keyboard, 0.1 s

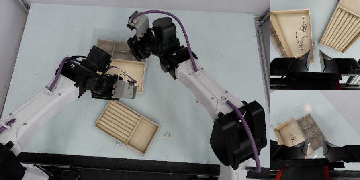R -3 630 361, -67 51 54, 62 -2 78, 50. L -103 670 191, 39 92 5, -14 11 -98, 32. Camera 753, 0 96 28, 100 0 0

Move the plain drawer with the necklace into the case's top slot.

R> x1 L> f1
